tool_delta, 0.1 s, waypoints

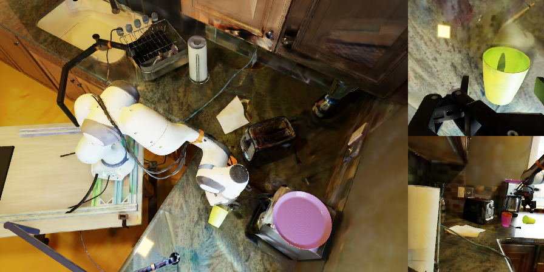R 93 1170 248, -12 99 -8, 91 8 -41, 80. Camera 1281, 2 89 45, 100 -2 0

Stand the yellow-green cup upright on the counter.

R495506504493474507508
